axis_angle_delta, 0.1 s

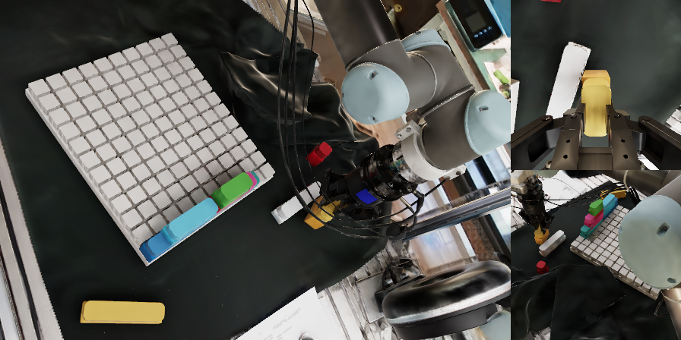R 717 170 79, 0 0 -100, 84 55 0, 22. Camera 775 -386 768, -21 52 -83, 40 82 41

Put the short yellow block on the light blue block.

position: 0.0 0.0 0.9; rotation: 0.10 -0.97 0.23 0.3; gripper: 0.0
